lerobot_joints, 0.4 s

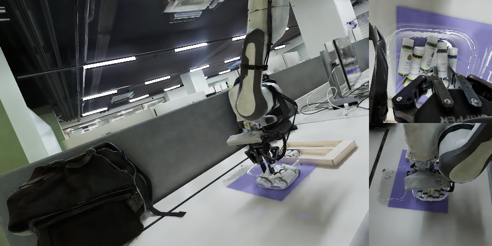R joints -6 34 6 -124 -7 158 88, 556 5 41, 0 0 -100, 99 11 0, 21. Camera 70 572 362, 85 -52 -5, -50 -79 -37
{"j1.pos": -5.9, "j2.pos": 33.8, "j3.pos": 5.9, "j4.pos": -123.6, "j5.pos": -6.8, "j6.pos": 157.5, "j7.pos": 88.0, "grip.pos": 26}

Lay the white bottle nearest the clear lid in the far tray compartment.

{"j1.pos": -7.4, "j2.pos": 27.7, "j3.pos": 7.5, "j4.pos": -127.4, "j5.pos": -5.1, "j6.pos": 154.3, "j7.pos": 86.1, "grip.pos": 0}
